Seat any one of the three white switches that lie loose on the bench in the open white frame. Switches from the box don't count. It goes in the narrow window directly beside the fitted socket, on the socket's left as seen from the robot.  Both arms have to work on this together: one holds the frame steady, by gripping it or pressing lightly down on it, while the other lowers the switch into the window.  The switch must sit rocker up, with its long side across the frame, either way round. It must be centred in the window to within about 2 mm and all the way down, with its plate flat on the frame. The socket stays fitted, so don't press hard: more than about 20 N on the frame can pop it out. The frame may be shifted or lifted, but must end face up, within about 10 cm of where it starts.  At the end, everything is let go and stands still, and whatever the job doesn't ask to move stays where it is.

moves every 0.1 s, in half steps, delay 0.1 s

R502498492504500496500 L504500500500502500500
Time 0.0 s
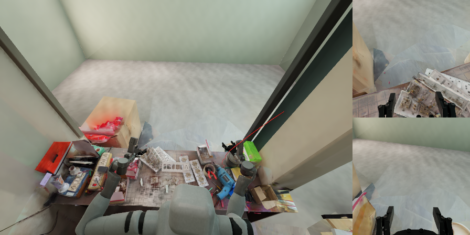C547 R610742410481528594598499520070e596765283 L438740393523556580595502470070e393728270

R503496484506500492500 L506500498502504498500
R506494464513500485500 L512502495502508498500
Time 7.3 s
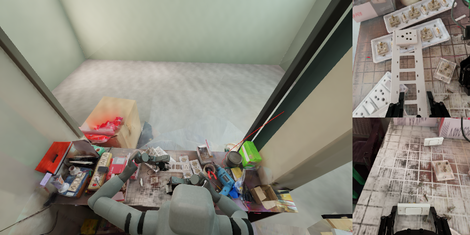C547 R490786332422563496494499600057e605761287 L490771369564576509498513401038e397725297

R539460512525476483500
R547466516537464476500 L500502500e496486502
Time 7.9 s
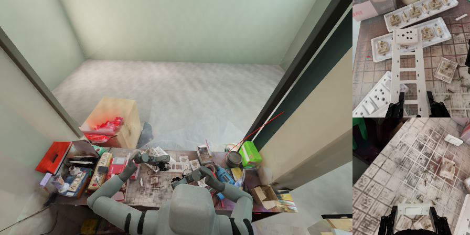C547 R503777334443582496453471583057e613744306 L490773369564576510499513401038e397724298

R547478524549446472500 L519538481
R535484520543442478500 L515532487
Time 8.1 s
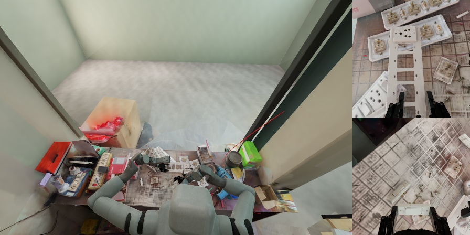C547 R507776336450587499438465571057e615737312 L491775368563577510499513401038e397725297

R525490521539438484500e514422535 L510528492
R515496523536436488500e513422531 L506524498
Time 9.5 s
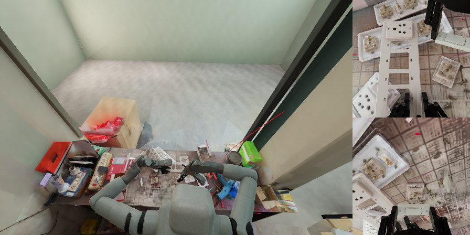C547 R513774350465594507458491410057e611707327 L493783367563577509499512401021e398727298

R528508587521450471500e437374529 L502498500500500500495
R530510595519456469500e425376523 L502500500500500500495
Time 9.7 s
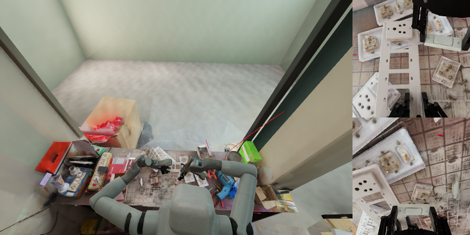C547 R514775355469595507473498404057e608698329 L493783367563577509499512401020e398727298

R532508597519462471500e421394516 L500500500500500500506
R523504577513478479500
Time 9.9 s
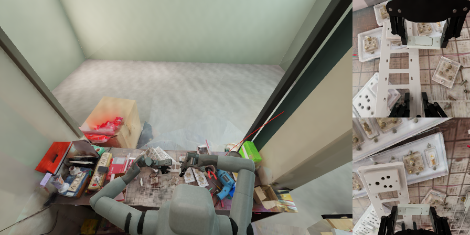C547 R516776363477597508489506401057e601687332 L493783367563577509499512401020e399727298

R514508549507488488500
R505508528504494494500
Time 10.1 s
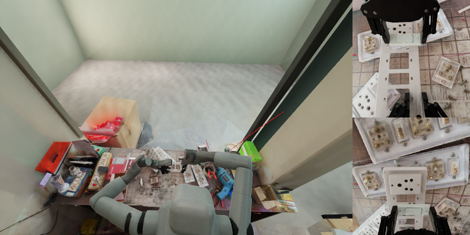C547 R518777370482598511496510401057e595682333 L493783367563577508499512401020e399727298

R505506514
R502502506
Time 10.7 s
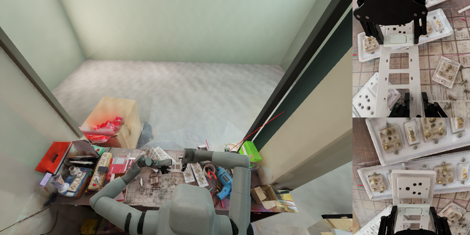C547 R519778373484598512498511401057e592680333 L493783367563577509499512401020e399727298

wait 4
R500502500500500500508
R500504500
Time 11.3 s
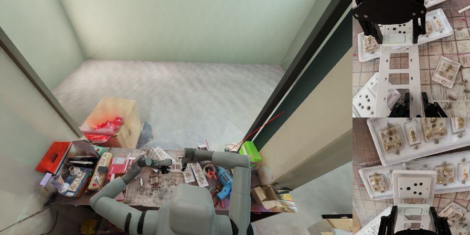C547 R519778373484598512498511401057e592680333 L493783367563577509499512401020e399727298

R500508498502500502500
R498512498
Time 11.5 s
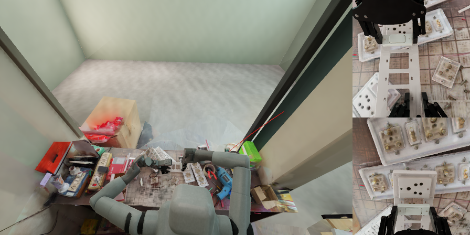C547 R519778373484598512498512401057e592680333 L493783367563577509499512401020e399727298

R498516494
R498516498
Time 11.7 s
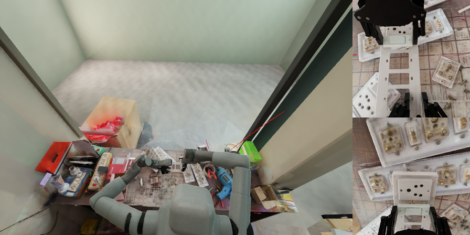C547 R519779373484598513498513401057e593681333 L493783367563577509499512401020e399727298

R500516500
R500516500e492498500
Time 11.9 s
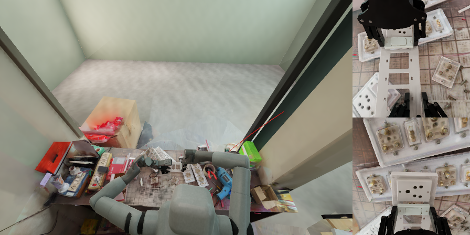C547 R518781373483598513498512401057e593681333 L493783367563577509499512401020e399727298

R500512500e492494500
R502504502
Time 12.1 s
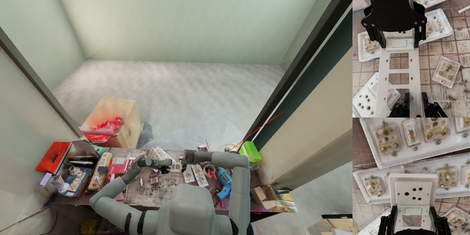C547 R518782373483598512498512401057e592682333 L493783367563577509499512401020e399727298

R504502504
R504502502
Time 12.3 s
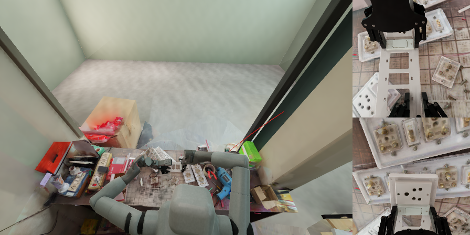C547 R518782373483598512498512401057e592681333 L493783367563577509499512401020e398727298

R504502502
R504502502
R504502502
R502502502
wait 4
R502502502
hold
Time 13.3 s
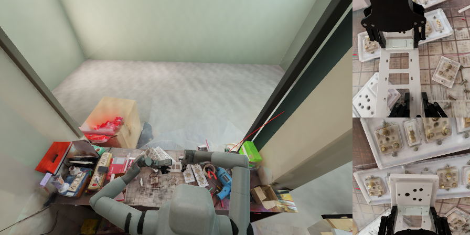C547 R518782373483598513498512401057e592681333 L493783367563577509499512401020e398727298

hold
hold
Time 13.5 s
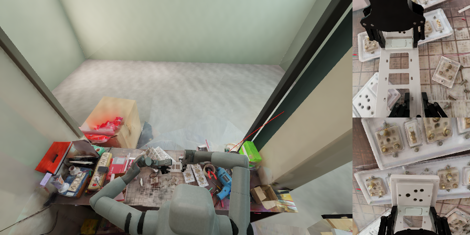C547 R518782373483598513498512401057e592681333 L493783367563577509499512401020e398727298

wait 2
R500500500500500502514
R500500500500500502513
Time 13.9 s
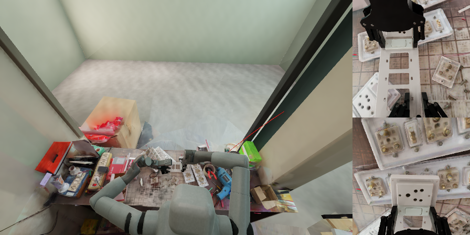C547 R518782374483598513498513401059e592681333 L493783367563577509499512401020e398727298

R500502496498500500509
R498500494
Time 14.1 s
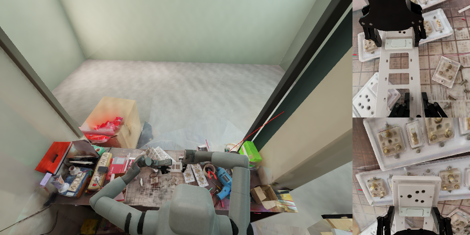C547 R519782374483598513498513401068e592681333 L493783367563577509499512401020e398727298

R498500498
R498498500
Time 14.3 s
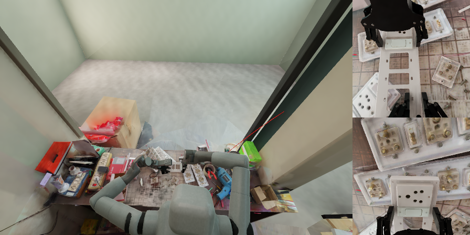C547 R519783373483598512498512401069e592681333 L493783367563577509499512401020e398727298

hold
L500500500500500500509
R498496500
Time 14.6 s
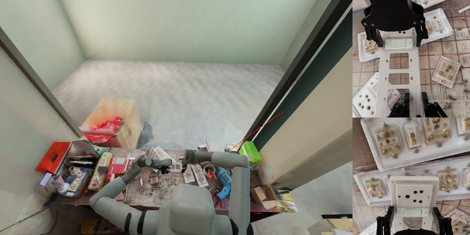C547 R519783373483598512498512401069e592681333 L493783367563577509499512401020e398727298

R500486498 L500500500500500500514
R500476496
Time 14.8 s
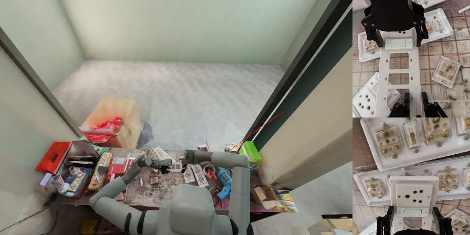C547 R519782373483598512498512401069e592681333 L493783367563577509499512401023e398727298

R501460484
R503452474 L500500500500500500492
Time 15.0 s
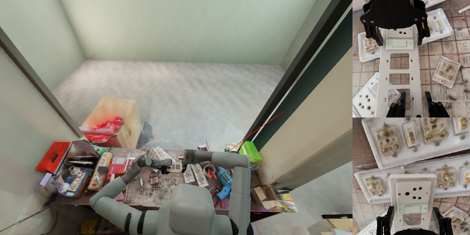C547 R519780372483598512498512401069e593679333 L493783367563577509499512401033e398727298

R500448462 L500500500500500500504
R500450454
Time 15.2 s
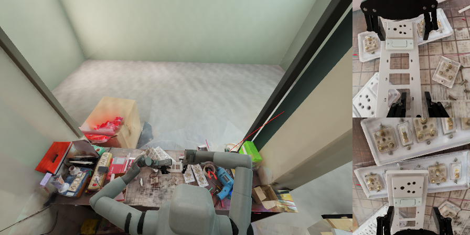C547 R519776369484598512498511401069e595677331 L493783367563577509499512401031e398727298

R498462462e511460481 L502496498
R499474474e501460484 L502494498
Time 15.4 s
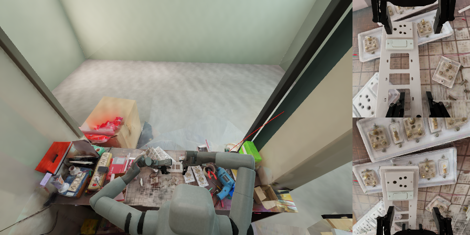C547 R519772365484598512498511401069e596675330 L493783367563577509499512401036e398727298

R504486492 L498476498
R502494498 L492462496
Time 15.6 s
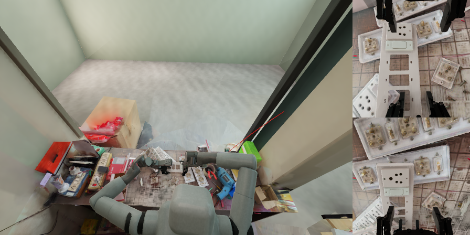C547 R519769362483598512497512401069e596671329 L493782366563577508499512401037e398727298

L482444499
L474438497
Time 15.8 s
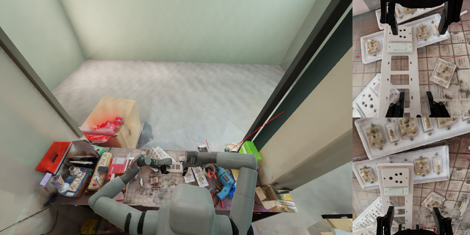C547 R519769362483598512498512401069e596670328 L492777366563577508499511401037e397725297

Re490478492 L474448501
Re488476493 L480464501
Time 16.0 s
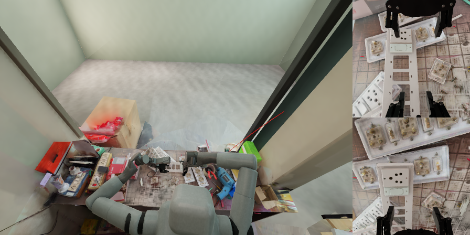C547 R519769362483598512498511401069e596670328 L490771365563577508499511401037e396722296

R504498502 L490484500
L496496500
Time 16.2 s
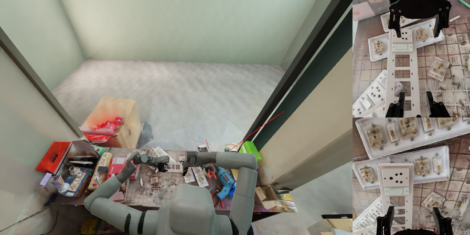C547 R519769362483598512498512401069e595668328 L488769365563577509499512401037e395721296

hold
hold
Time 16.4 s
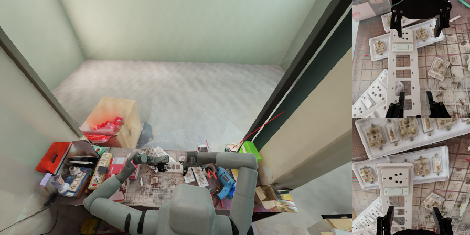C547 R519769362483598512498512401069e595668328 L488768365563577509499512401037e395721295

hold
hold
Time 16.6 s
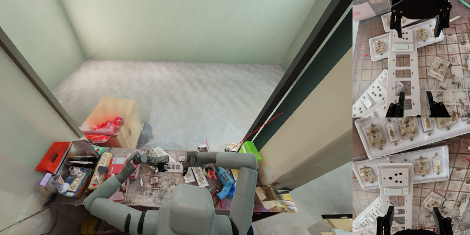C547 R519769362483598512498512401069e595668328 L488768365563577509499512401037e395721295

hold
hold
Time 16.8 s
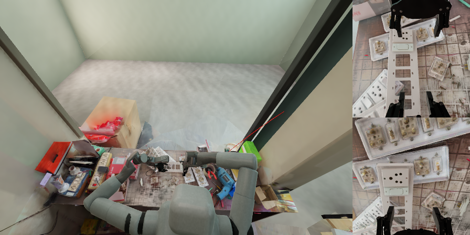C547 R519769362483598512498512401069e595667327 L488768365563577509499512401037e395720295

hold
hold
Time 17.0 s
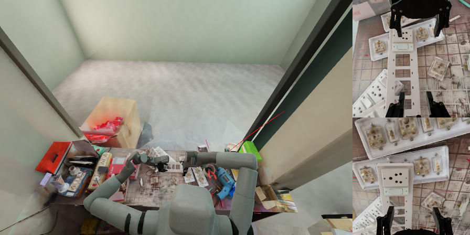C547 R519769362483598512498512401069e595667327 L488768365563577509499512401037e395720295

hold
hold
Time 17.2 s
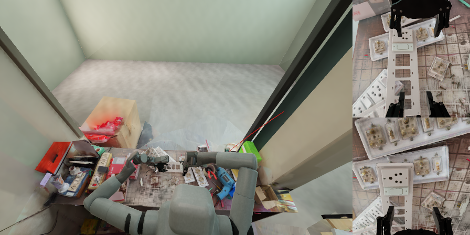C547 R519769362483598512498512401069e595667327 L488768365563577509499512401037e395720295

hold
hold
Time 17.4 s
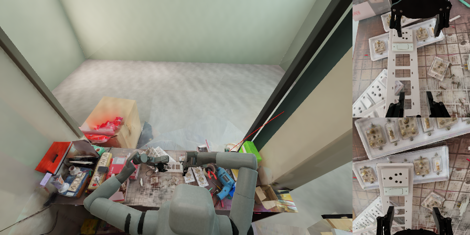C547 R519769362483598512498512401069e595667327 L488768365563577509499512401037e395720295

hold
hold
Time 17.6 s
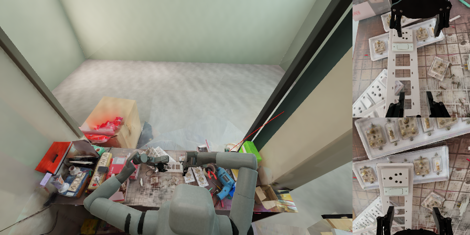C547 R519769362483598512498512401069e595667327 L488768365563577509499512401037e395720295

hold
hold
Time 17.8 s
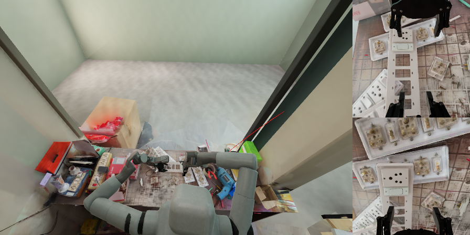C547 R519769362483598512498512401069e595667327 L488768365563577509499512401037e395720295

done
